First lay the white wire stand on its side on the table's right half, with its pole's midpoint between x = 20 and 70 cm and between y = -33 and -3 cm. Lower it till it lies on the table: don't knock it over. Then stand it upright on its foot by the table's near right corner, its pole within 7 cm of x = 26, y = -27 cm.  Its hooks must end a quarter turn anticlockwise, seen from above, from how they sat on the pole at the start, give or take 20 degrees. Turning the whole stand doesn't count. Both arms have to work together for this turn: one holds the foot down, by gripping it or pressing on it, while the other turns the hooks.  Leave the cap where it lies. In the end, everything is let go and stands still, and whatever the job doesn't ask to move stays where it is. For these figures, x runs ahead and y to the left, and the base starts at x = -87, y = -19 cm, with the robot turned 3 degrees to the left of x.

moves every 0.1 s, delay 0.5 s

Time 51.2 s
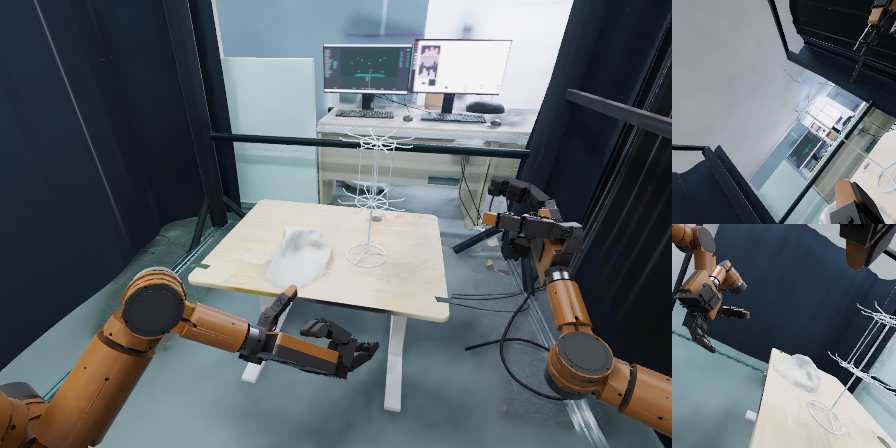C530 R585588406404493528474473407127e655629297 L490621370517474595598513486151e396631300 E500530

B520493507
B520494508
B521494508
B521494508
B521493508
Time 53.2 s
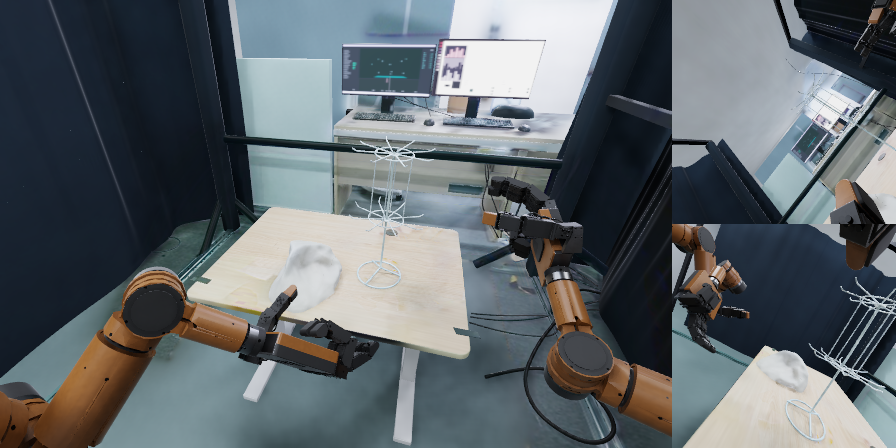C530 R582584407404493529474473407127e653625298 L488617371517474595598513486151e394627303 E500530

B521493507
B521493508
B521493508
B520493508
B520493508
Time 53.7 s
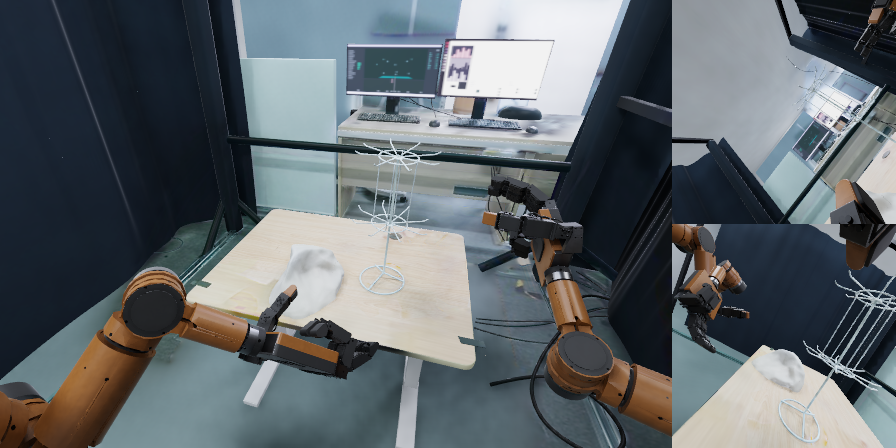C530 R584583408405493530473473407127e653625299 L489617374518474595598513485151e394626306 E500530

B520493508
B520493508
B520493508
B520493508
B520493507
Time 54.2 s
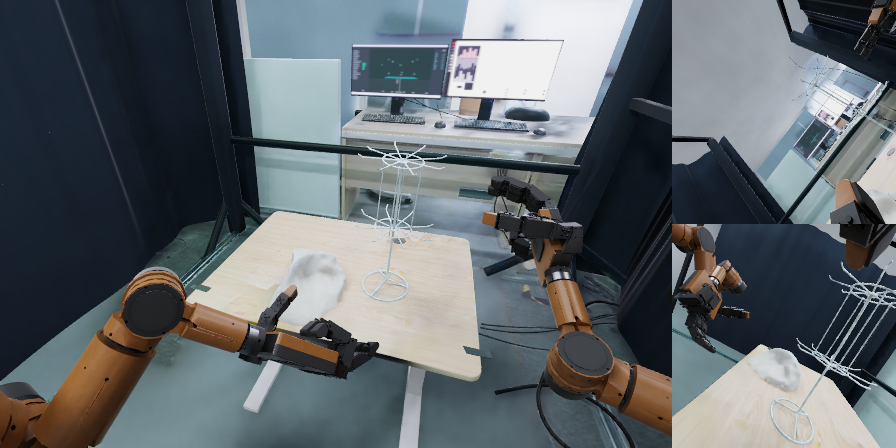C530 R585586408405493530472473408127e654627299 L490620374519474595598513484151e396629307 E500530

B521493507
B521493508
B516495506
B511496504
B506497503
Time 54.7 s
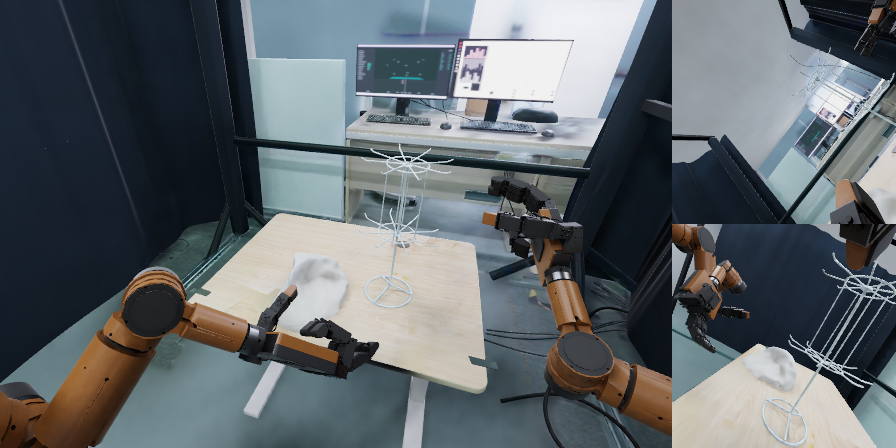C530 R582586406405493530473473407127e651627296 L487619372518474595598513485151e393628304 E500530

hold
hold
hold
hold
R495499501
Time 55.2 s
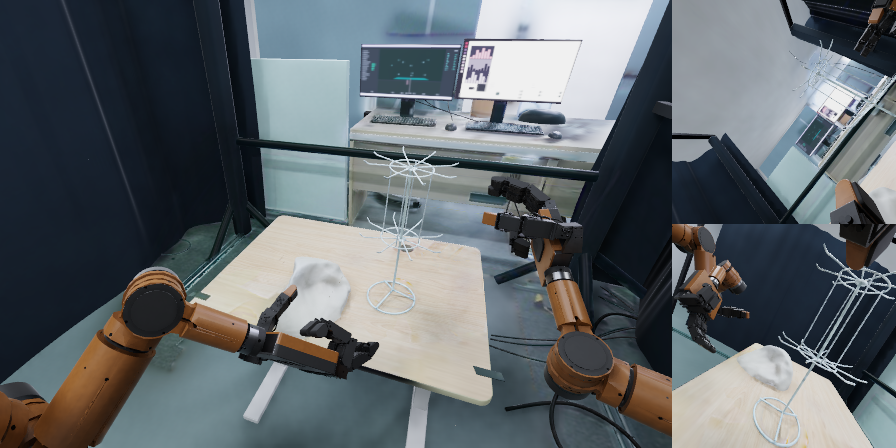C529 R584582414404493529474473407127e654623305 L490616378517474595598513486151e396625309 E500530

R489498501
R481497503
R474497504
R472496504
R472496505
R479496504
R487497503
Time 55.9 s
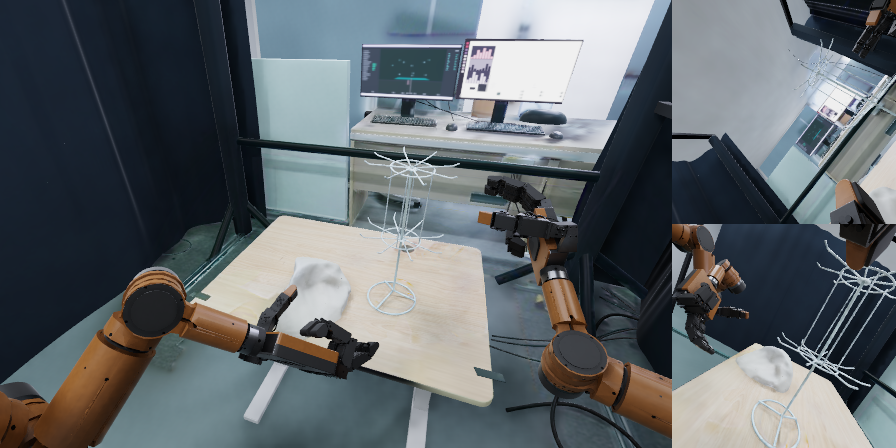C529 R580581414405494529473473407127e651624307 L490616378517474595598513486151e396625309 E500530

R494499502
hold
hold
hold
hold
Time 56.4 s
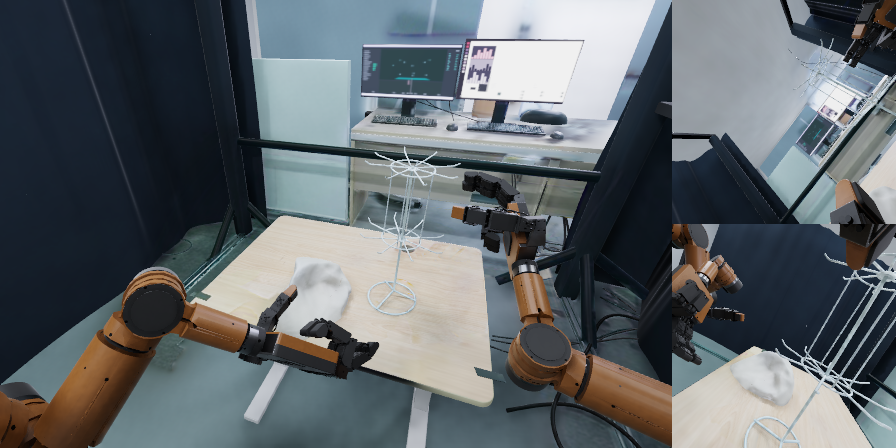C529 R567580416404493529474473407127e640625311 L490616378517474595598513486151e396625309 E500530

R492500503501501500500
R484499506
R473498509
R465498512
R464497512
R465496511
R469497510500500500493
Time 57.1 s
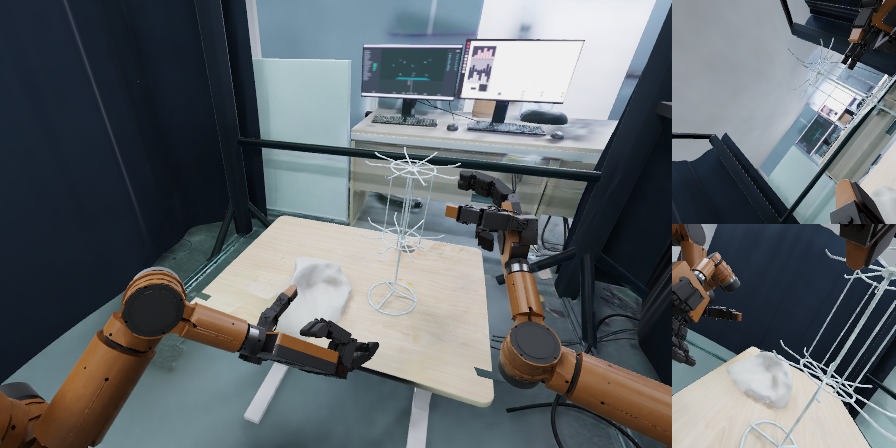C529 R564579418405493530473474407127e635624314 L490616378517474595598513486151e396625309 E500530

R474498510500500500493
R481498509501500500491
R486499507501500500492
R492500507500500500482
R497501507500500500483
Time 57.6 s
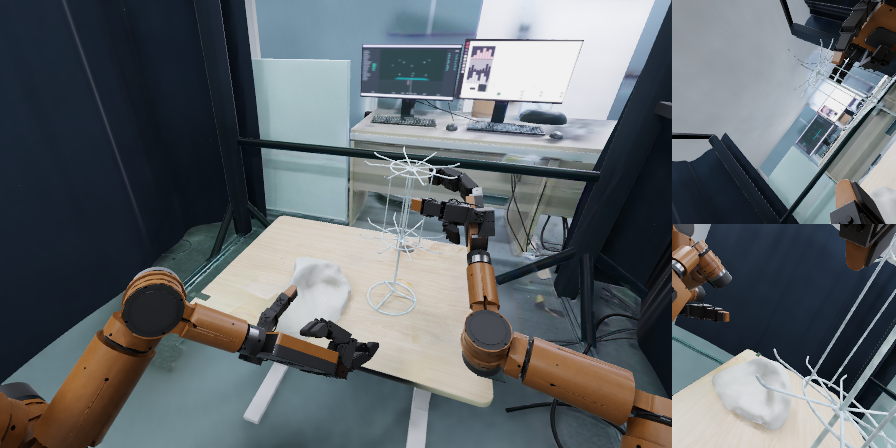C529 R545579424405493530473474407120e620620320 L490616378517474595598513486151e396625309 E500530

R500501504500500499485
R500500502500500499486
R501500501500500500488
R501500500500500500488
R500499500500500500494e503496505
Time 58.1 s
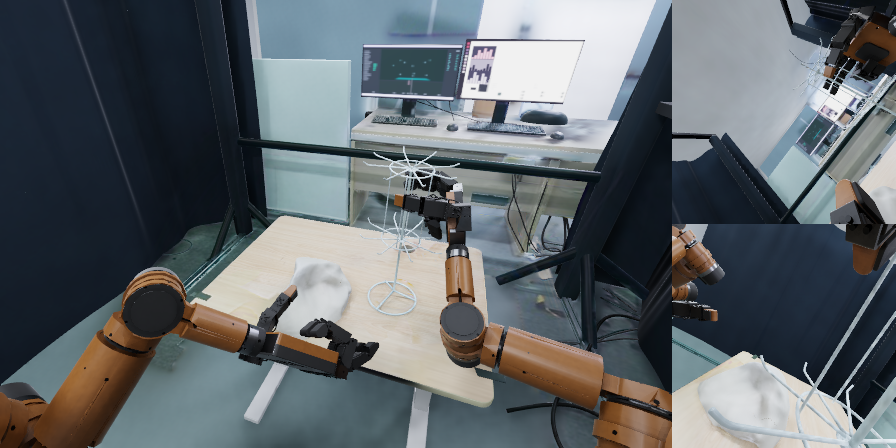C529 R539578429405493530473475407092e612616323 L490616378517474595598513486151e396625309 E500530

R500498500e503495505
R499494500
R500490500
R500490500
R500492500
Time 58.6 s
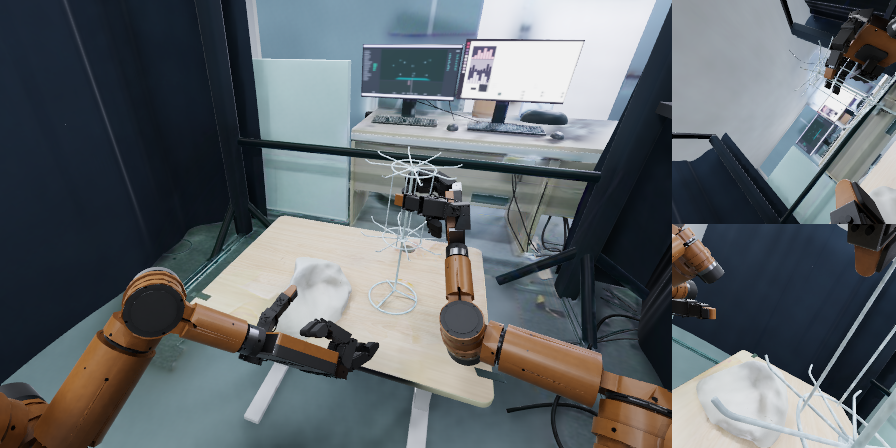C529 R539578429405493530473474407066e612616324 L490616378517474595598513486151e396625309 E500530

R501496500
hold
hold
hold
R504498493498499501500
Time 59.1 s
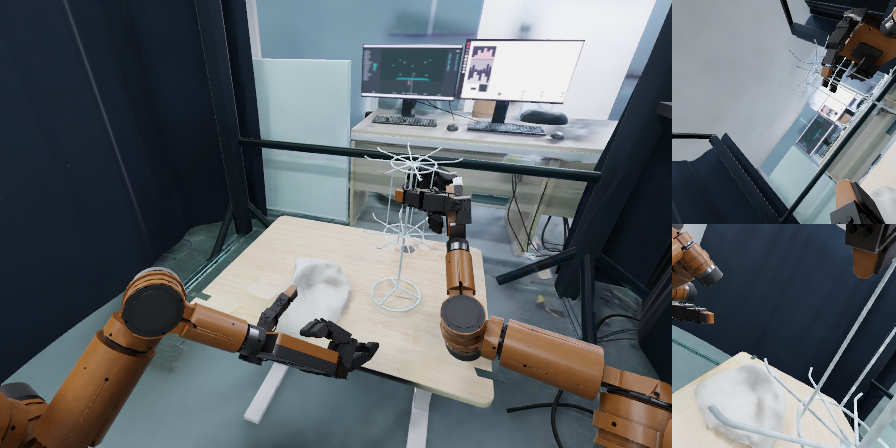C529 R539574429405494530473475407063e613614326 L490616378517474595598513486151e396625309 E500530

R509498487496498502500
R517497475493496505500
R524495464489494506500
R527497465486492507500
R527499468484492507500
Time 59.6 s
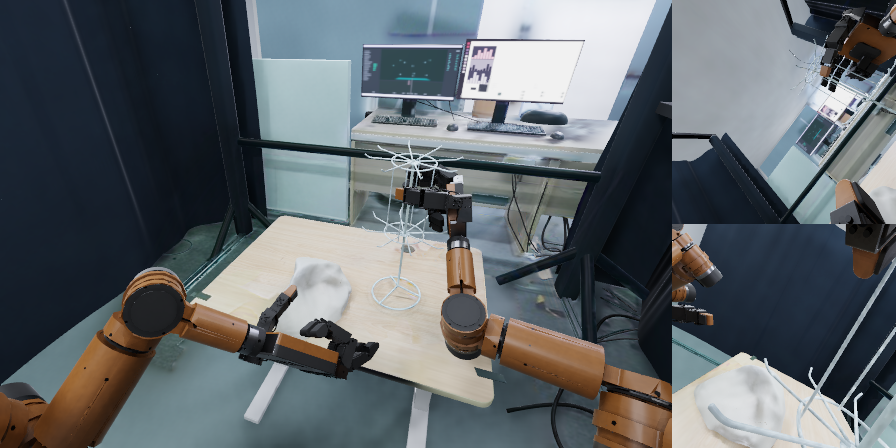C529 R539574428405494529473474407063e615616324 L490616378517474595598513486151e396625309 E500530

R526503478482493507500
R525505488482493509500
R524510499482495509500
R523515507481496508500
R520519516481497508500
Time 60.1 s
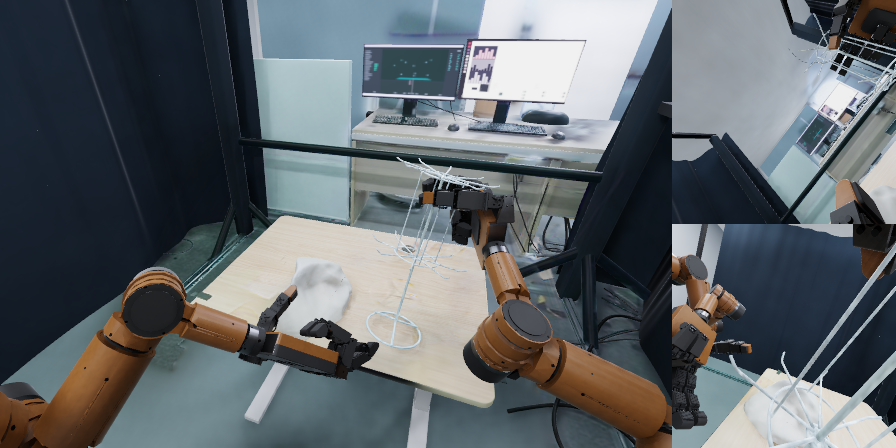C529 R552573411402491520487451414062e625624315 L490616378517474595598513486151e396625309 E500530

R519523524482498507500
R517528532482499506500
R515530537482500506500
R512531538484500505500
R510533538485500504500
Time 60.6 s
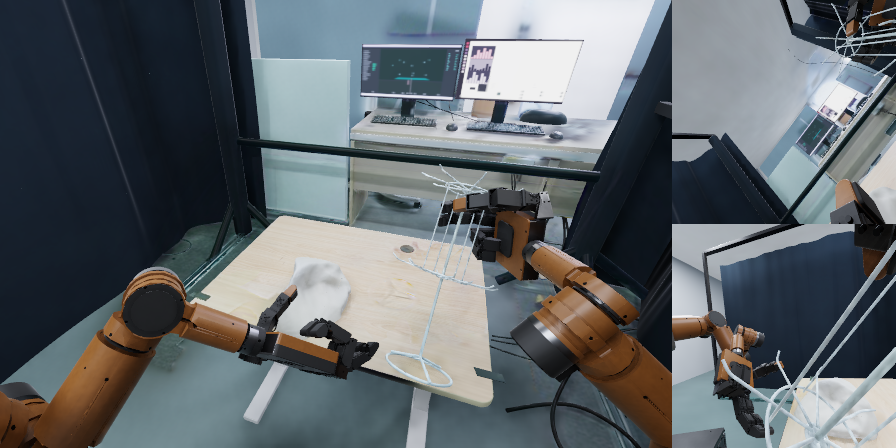C529 R564581412403483516504421438062e628625315 L490616378517474595598513486151e396625309 E500530

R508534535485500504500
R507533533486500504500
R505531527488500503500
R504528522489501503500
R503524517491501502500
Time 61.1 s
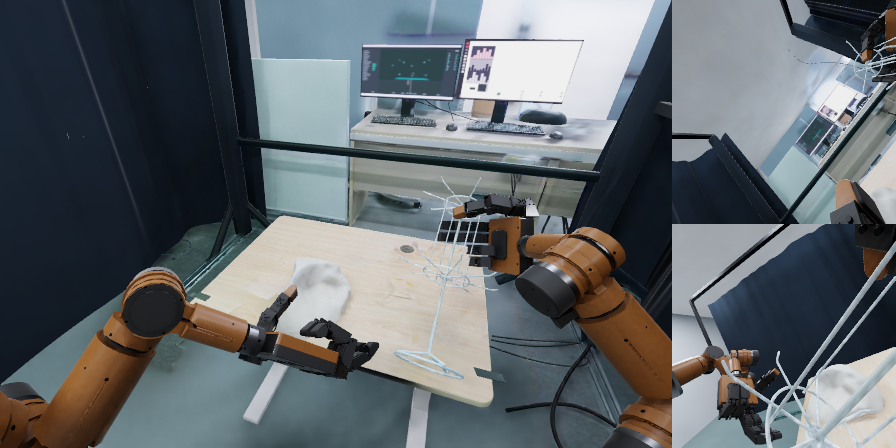C529 R571600432404480520513406468062e627618325 L490616378517474595598513486151e396625309 E500530

R502521514493500502500
R502517510494500502500
R502513508495500501500
R501509506496500501500
R500505503
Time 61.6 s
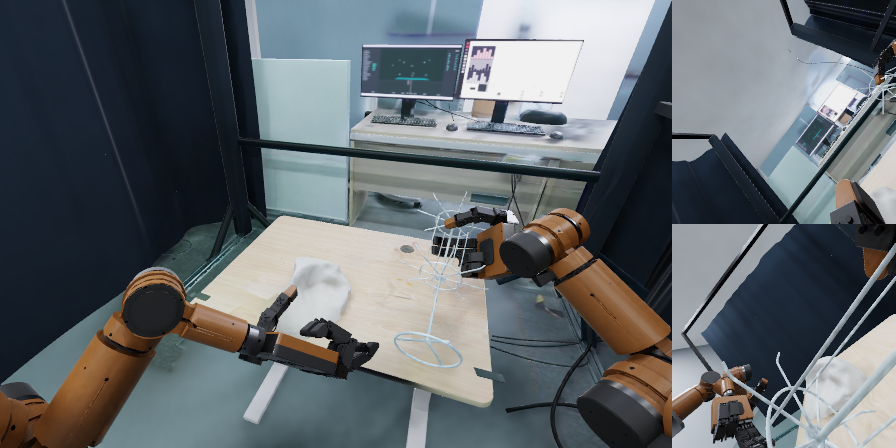C529 R573616446406480526519402491062e625610333 L490616378517474595598513486151e396625309 E500530

R500502501
hold
hold
hold
hold
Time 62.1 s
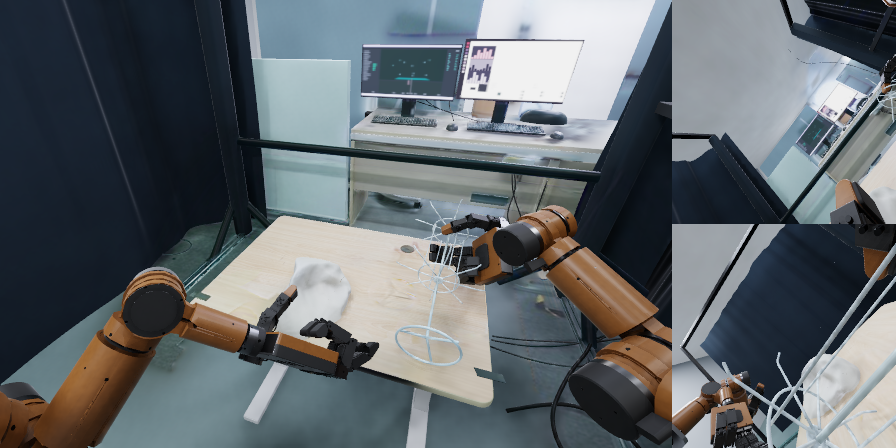C529 R574623450406479527521402499062e624606336 L490616378517474595598513486151e396625309 E500530

hold
hold
hold
hold
hold
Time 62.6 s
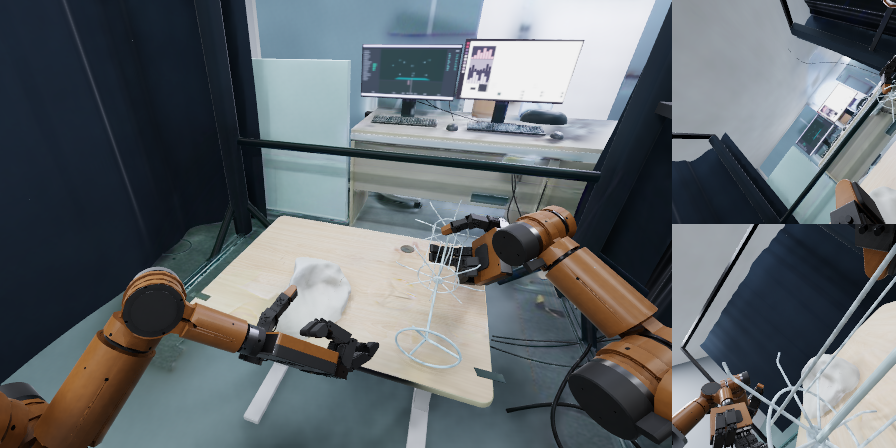C529 R574623450406479527521402499062e624606336 L490616378517474595598513486151e396625309 E500530

hold
hold
hold
hold
hold
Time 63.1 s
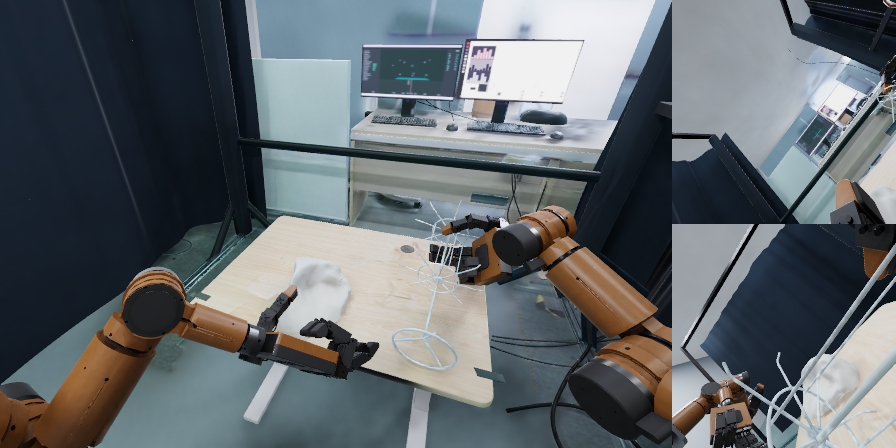C529 R574623450406479527521402499062e624606336 L490616378517474595598513486151e396625309 E500530

hold
hold
R503501500499502499500
R505502499498503497500
R509503496497506495500
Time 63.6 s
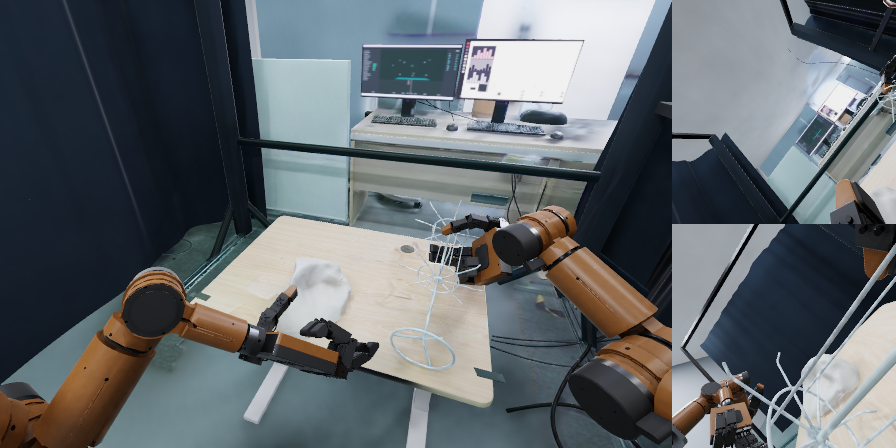C529 R574623450406479527521402499062e624606336 L490616378517474595598513486151e396625309 E500530

R514504494496509493500
R516506493494509492500
R517506493494510492500
R516506492494510492500
R515506491493509492500
R516506492493509493500
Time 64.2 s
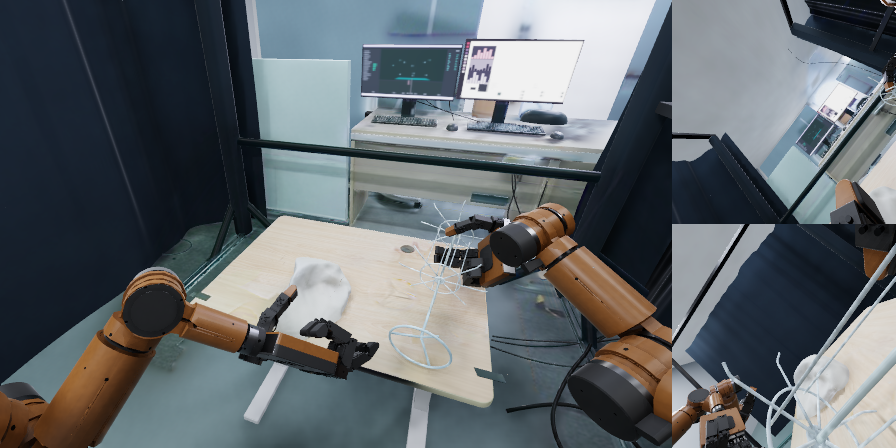C529 R579625448408488538514401502062e623605337 L490616378517474595598513486151e396625309 E500530

R516507491492510493500
R513506491493508494500
R510505493494506496500e499491505
R508504495496505497500e501492504
R506501497498503498500
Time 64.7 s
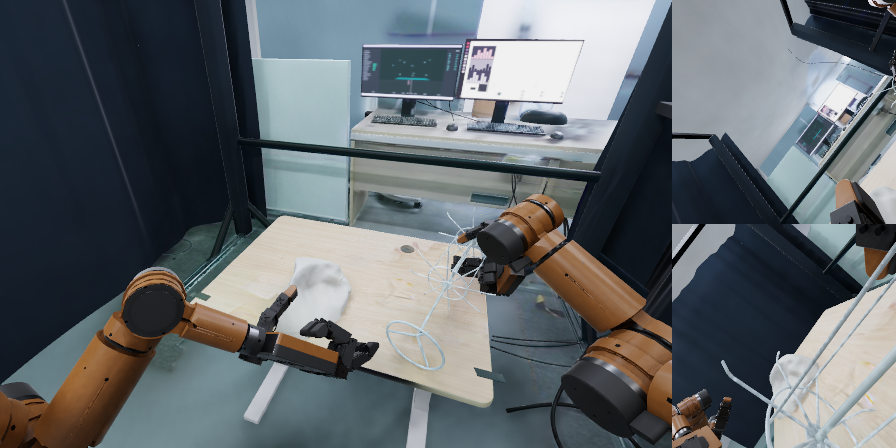C529 R589629444417508555500401514062e619602338 L490616378517474595598513486151e396625309 E500530

R502501498
hold
hold
hold
R499501500
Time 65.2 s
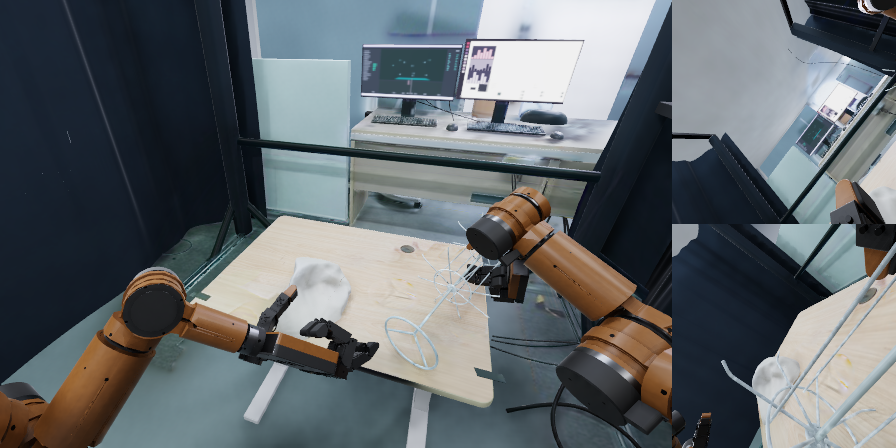C529 R595632440425520563495403525062e617598340 L490616378517474595598513486151e396625309 E500530

hold
R500502499500500500513
R499502499500500500513
R498501499501500501522
R498500498502501501518
R499499496503501503521
R499498495504501505515
R501496494506502506515
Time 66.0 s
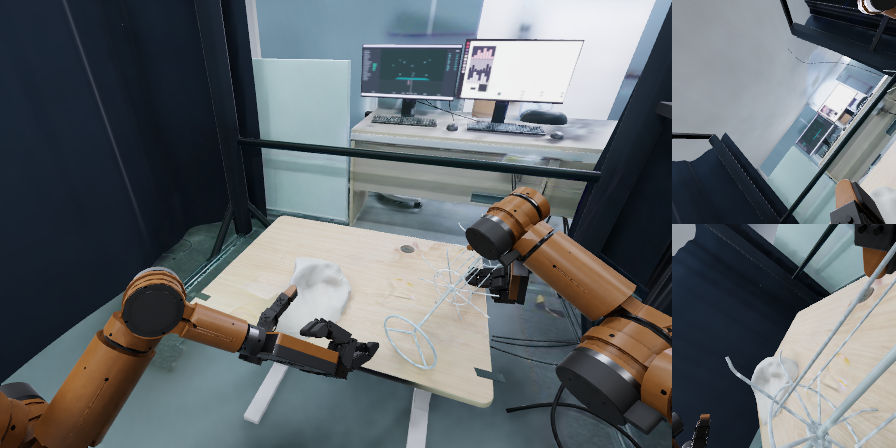C529 R594632440425520563495403525075e617599340 L490616378517474595598513486151e396625309 E500530

R501495493507503508511
R504496491508503509508
R506496489508503509505
R508497488508503509500e519523478
R509497488509503510500e519524475
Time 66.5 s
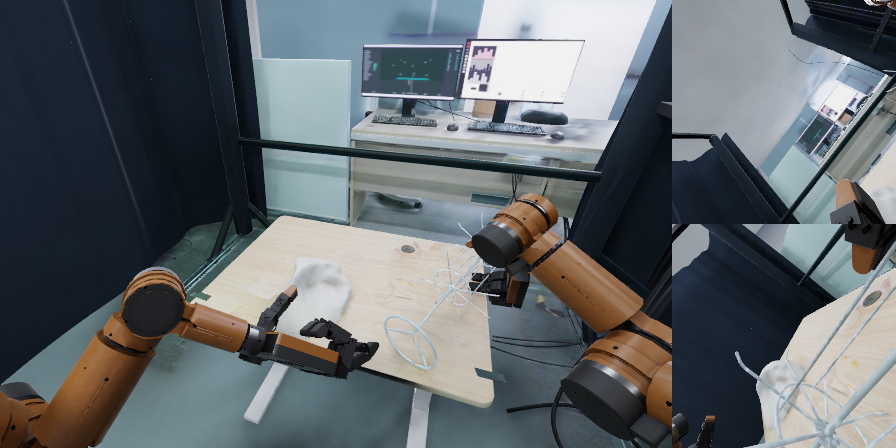C529 R594630438426509566503402517116e620605336 L490616378517474595598513486151e396625309 E500530

R508499490507502507500
R505500493505502505500
R502500496502501503500
R500501498
hold
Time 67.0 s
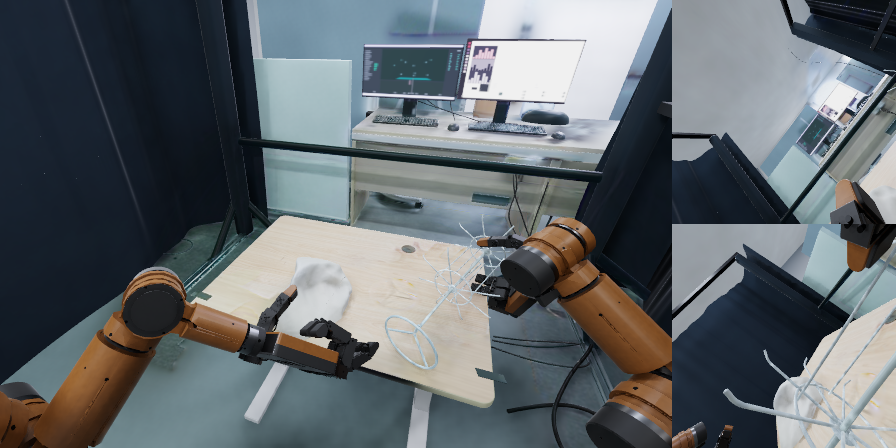C529 R597627432431484571522403500125e627616326 L490616378517474595598513486151e396625309 E500530

hold
hold
R497499502499500498500
R495498503497501497500
R491496506496501495500
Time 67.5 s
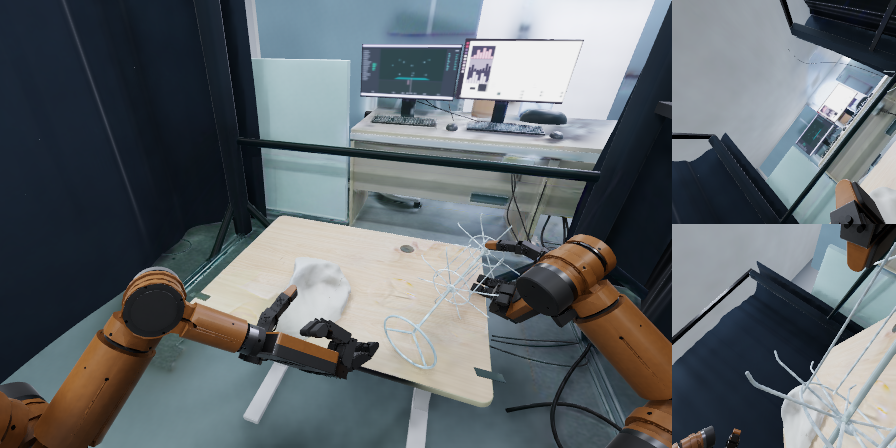C529 R599627430433478571527404496125e629620322 L490616378517474595598513486151e396625309 E500530

R487495508495501493500
R487496509496501495487
R488498510498500498487
R492501507499500499483
R495502504500500500483
R497502501500500500485
R499502500500500500486
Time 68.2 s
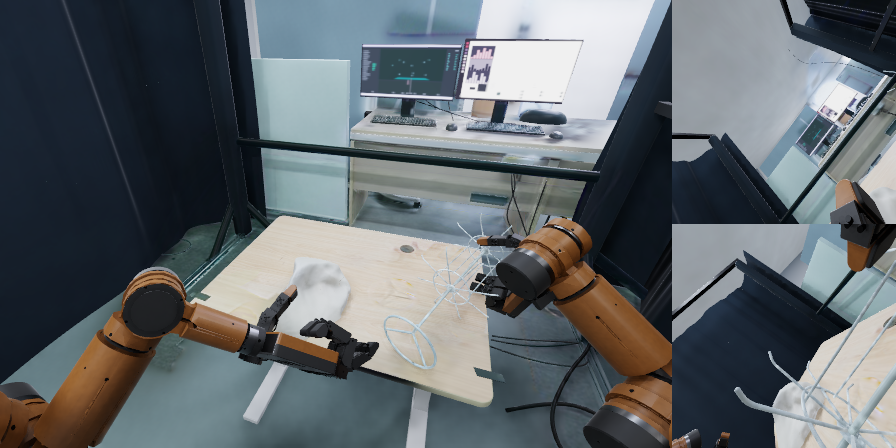C529 R593626434433490573517402503112e623615329 L490616378517474595598513486151e396625309 E500530

R500501500500499500485
R500501500500500500489
hold
hold
hold
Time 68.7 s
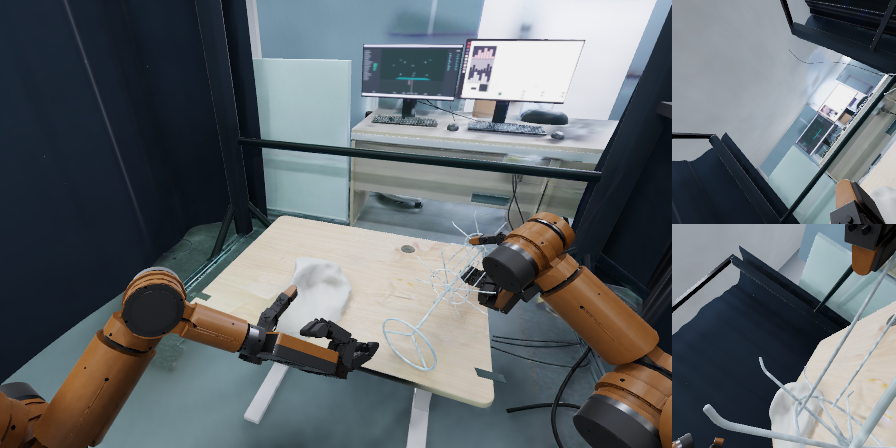C529 R591626436432491573517402503074e621612330 L490616378517474595598513486151e396625309 E500530

hold
hold
R500500499500500500494
R500500499500500500494
hold
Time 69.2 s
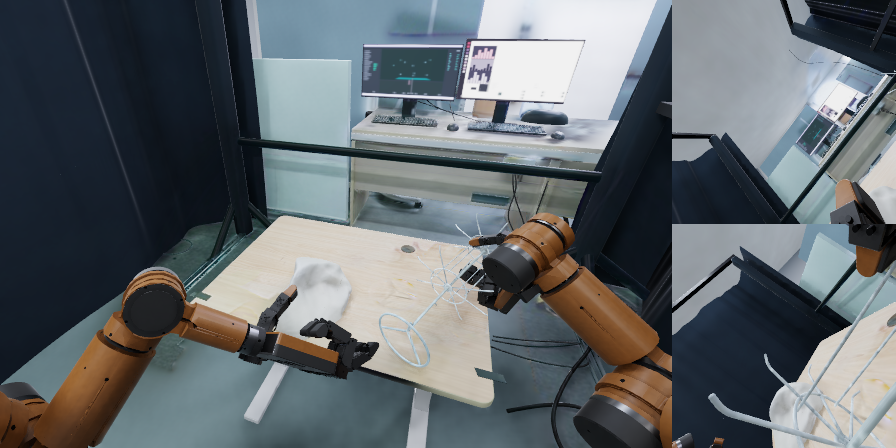C529 R591626436433490573517402503068e621612330 L490616378517474595598513486151e396625309 E500530

hold
hold
hold
hold
hold
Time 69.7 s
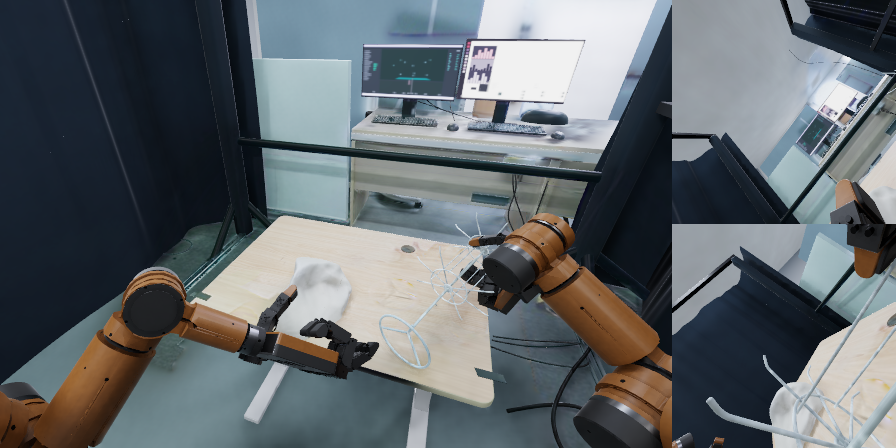C529 R591626436433490573517402503062e621613330 L490616378517474595598513486151e396625309 E500530

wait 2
R499497499501500499500
R498493498502500498500
R494484495504500495500
R490476492506500493500
R485468488508499491500
R482462485510499490500
R479461482511500489500
R477461480511500488500
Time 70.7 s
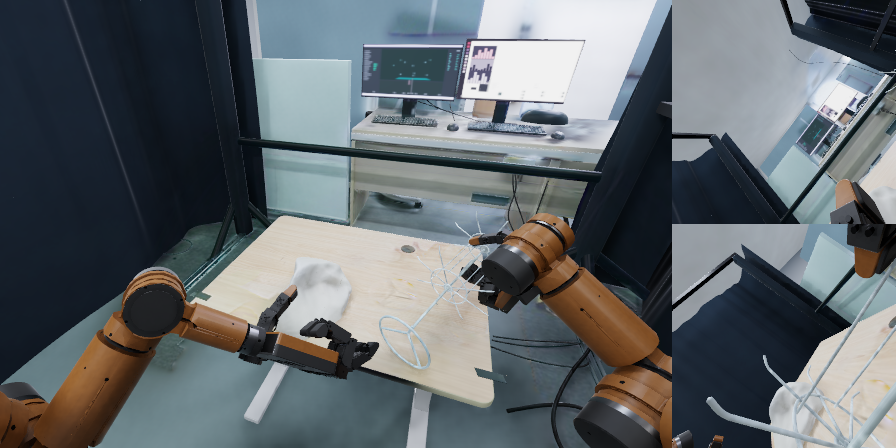C529 R590623434433491573513401500062e620612330 L490616378517474595598513486151e396625309 E500530

R474462479511499489500
R473464478511499489500
R472466476510500489500
R471468475510500489500
R470470474511499489500
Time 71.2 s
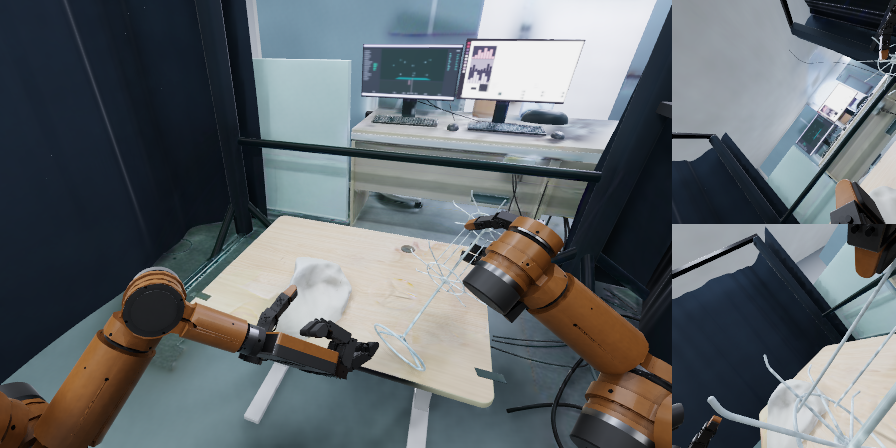C529 R581603425431492572492402481061e613610330 L490616378517474595598513486151e396625309 E500530

R470471473511498489500
R473474472512498489500
R475477472513497489500e486504489
R480482475513495489500e495511488
R486486477513495490500
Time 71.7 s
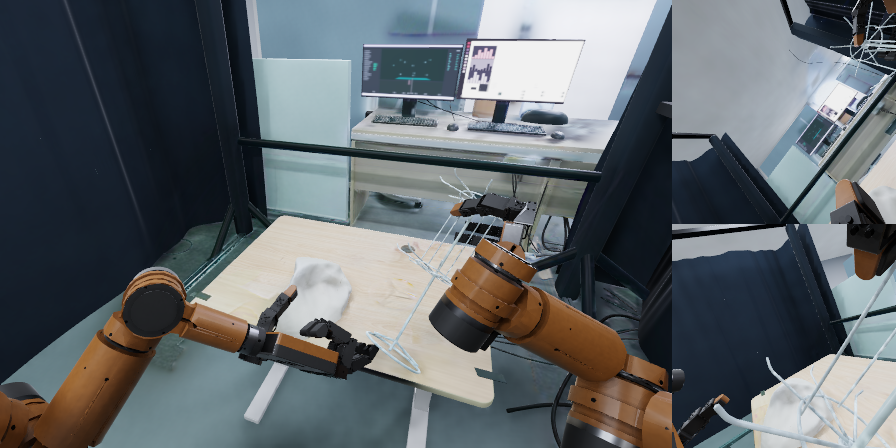C529 R566584412429492570472412461061e603607329 L490616378517474595598513486151e396625309 E500530

R493491480513494489500
R498495483512493489500
R503501487512493489500e534520491
R506505489512492489500e542522488
R510508492509493490500
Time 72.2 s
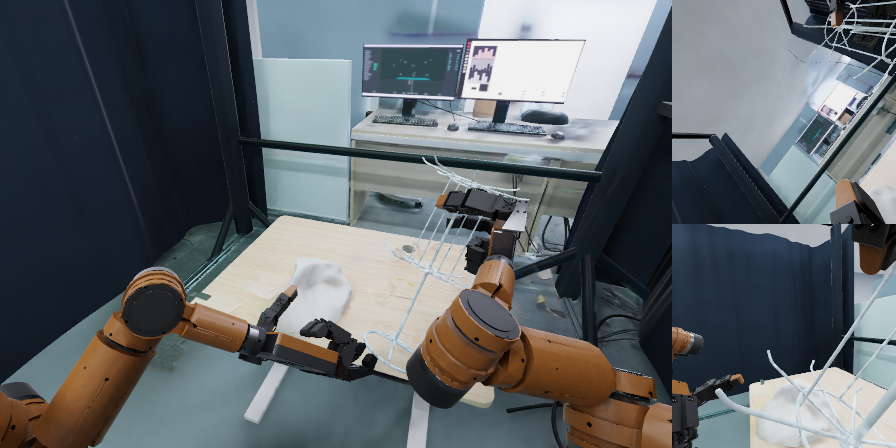C529 R554572397422491562459432439062e601610325 L490616378517474595598513486151e396625309 E500530

R510508495508494491500
R508506497506495494500
R506505498503497496500
R503503499e508504495
Re501504496
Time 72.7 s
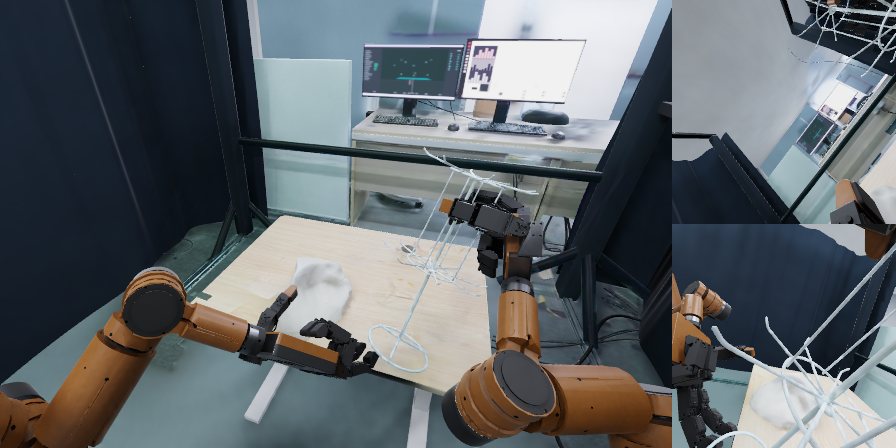C529 R555571390412495548458457420063e617616323 L490616378517474595598513486151e396625309 E500530

hold
hold
hold
L501501501
L503503501
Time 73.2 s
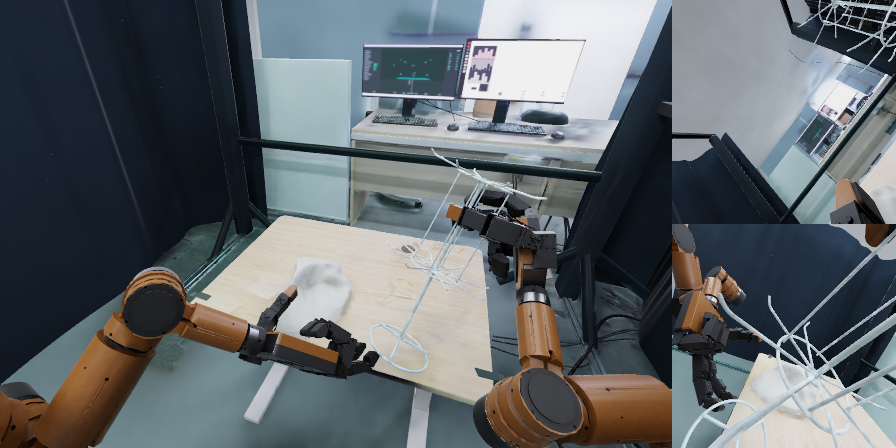C529 R558573389410497543460465415063e629618322 L490616378517474595598513486151e396625309 E500530

L506506501
L508508502e495498506
L508510502e494497507
L508510503
L510511503
L511512502
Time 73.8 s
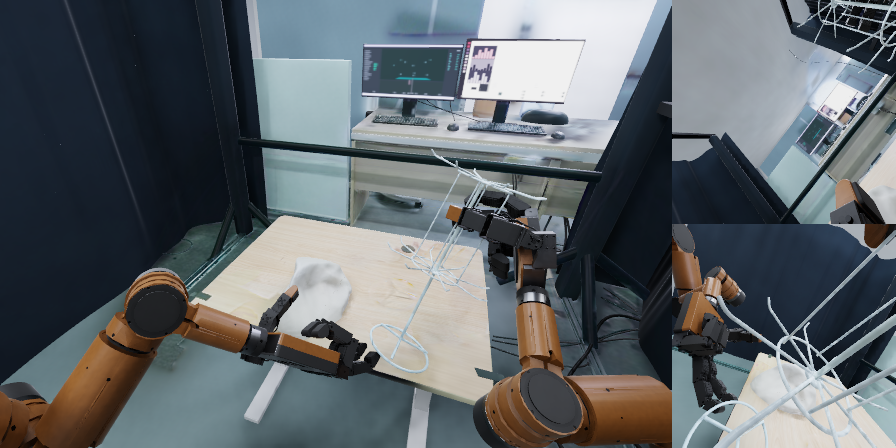C529 R558573389410498543460465415062e629618322 L491617379517474595598513486151e396625309 E500530

L508509501
L505506501e496497506
L502503501e495497507
hold
hold
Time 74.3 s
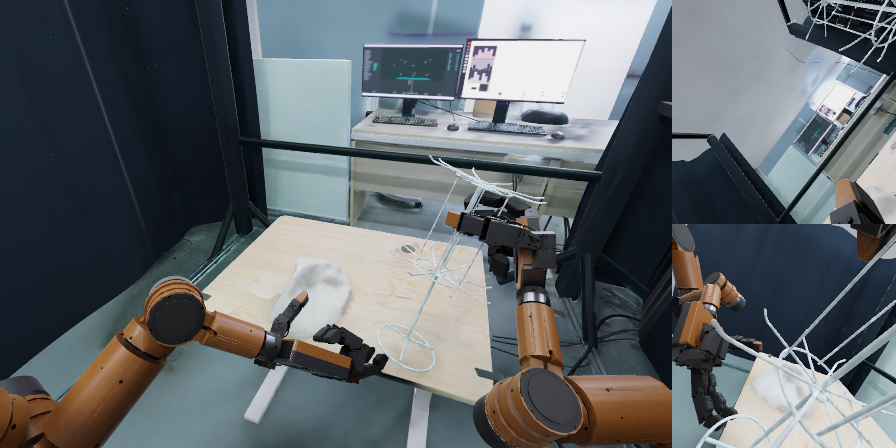C529 R558573389410498543460465415062e629618322 L497623380517474595598513486151e396624310 E500530

hold
R500499500 L503502501
L506503502
R500498500 L510505503
R500497500 L514506504
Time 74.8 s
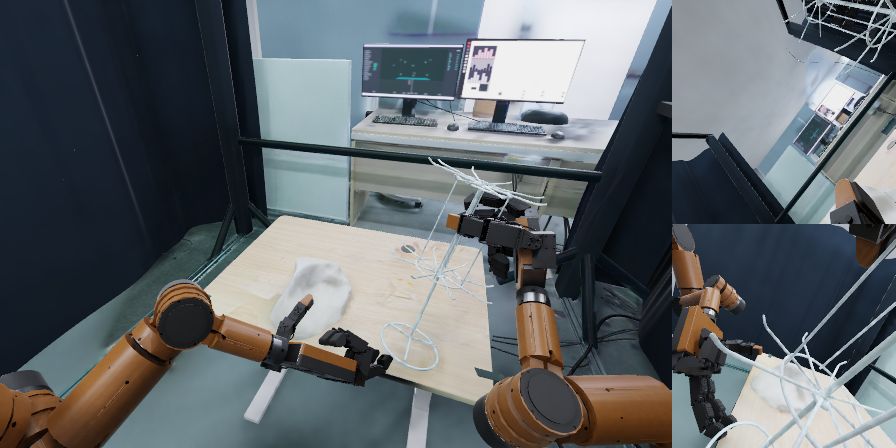C529 R558573389410498543460465415062e629618322 L498624381517474595598513486151e396623310 E500530

R500497500 L515507504e507494505
R500497500 L515507504e506494506
R500496500 L513507504
R500496500 L512507503
R500495500 L506504500
R500493500 L500502498
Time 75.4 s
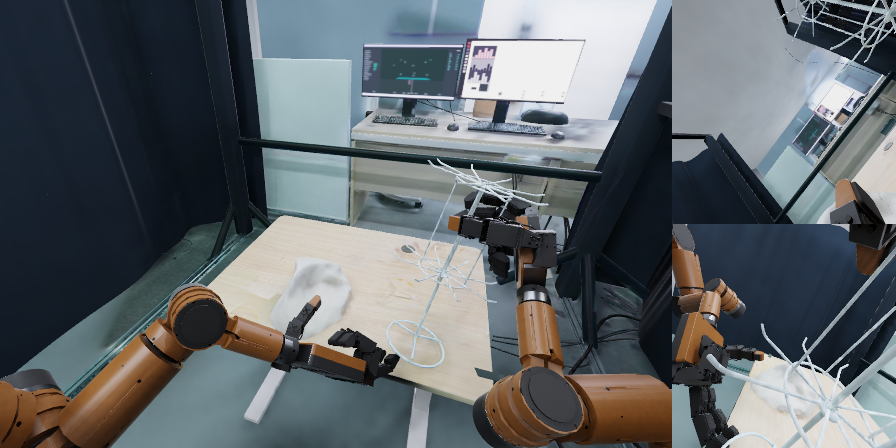C529 R558572389410498543460465415061e628618322 L504627382517474595598513486151e399622311 E500530

R500495500 L493501494e488502504
R500497500 L487500490e483504503
R500498500e498504496 L489500492
Re499504495 L492501493
L495501496
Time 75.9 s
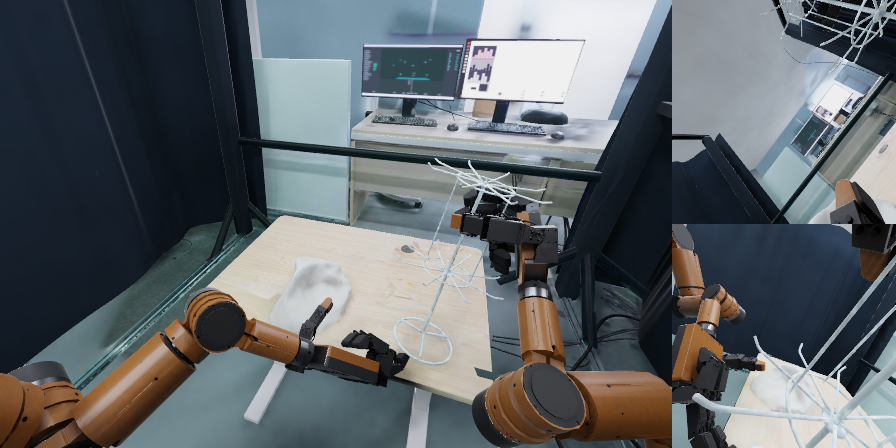C529 R558570389410498543460465415060e628618322 L508630383517474595598513486151e401621311 E500530

hold
hold
hold
R500502500501500498500
R500505501501500497500
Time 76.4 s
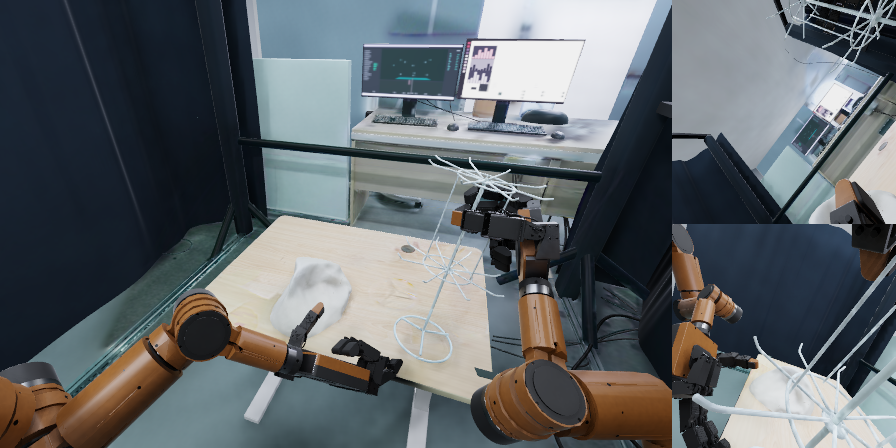C529 R558569389410498543460465415060e627618322 L503630379517474595598513486151e396623311 E500530

R499510501501500495500
R499513501501500493500
R499514502501500492500 L503499502500502500500
R499514502502500492500 L505498503
R500516501501500495500 L508497506500503500500
R500518501500500497500 L513495507501505500500
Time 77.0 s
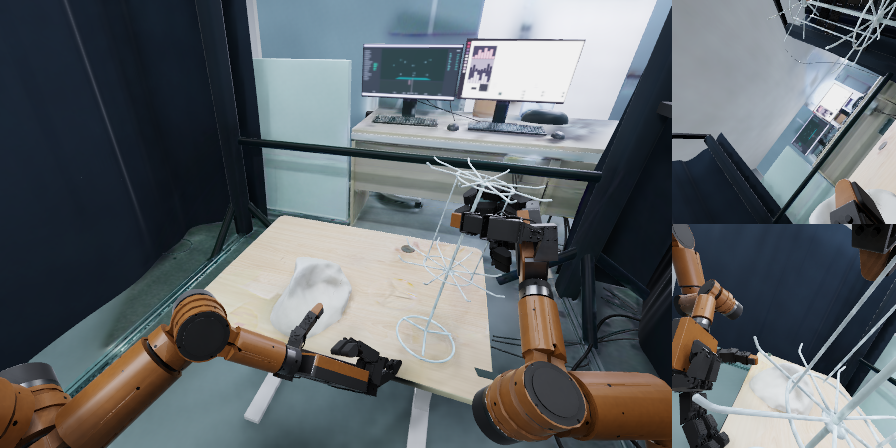C529 R557572389410502543459468415060e629618322 L503630379517474595598513486151e396622312 E500530

R500519501500500497500 L517493510500506500500
R500520501 L521492512500507500500
R500521501500501498500 L521491513500507500500
R500521500501501497500 L521491513499507500500
R500519500 L518492511500506500500
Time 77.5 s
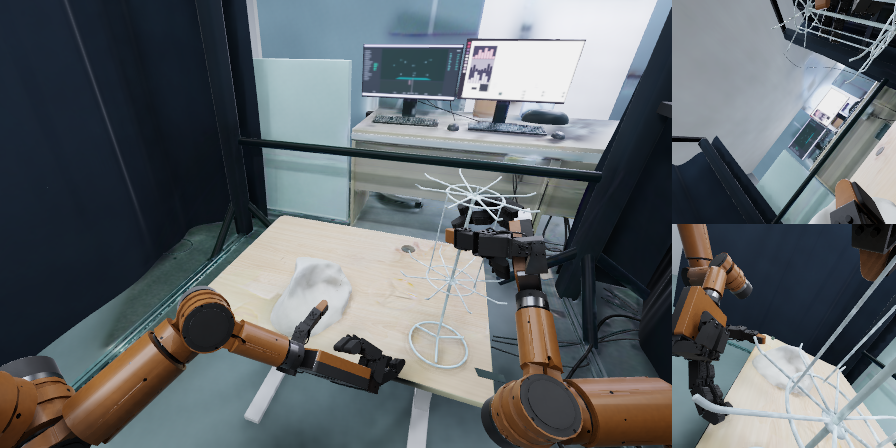C529 R557580390410510543456475414061e634619320 L507629382523474594597514480151e398619315 E500530

R500518501500500498500 L515494509500505500500
R500513500 L510496506500504500500
R500500500500500500500 L500500500500500500500
R500500500 L500500500500500500500
R500502500 L502499501
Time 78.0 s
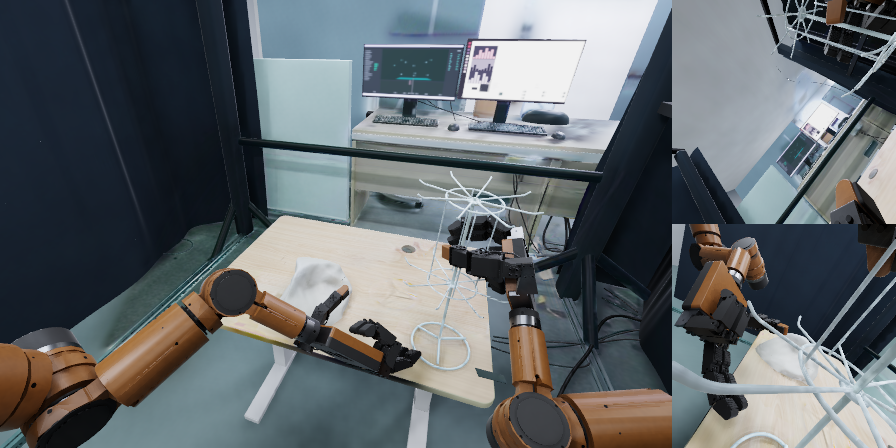C529 R557590390411513544454477414060e636620318 L518625388536474589593514467151e405611321 E500530

hold
hold
hold
R500499500500500500508
R499498500500500500508
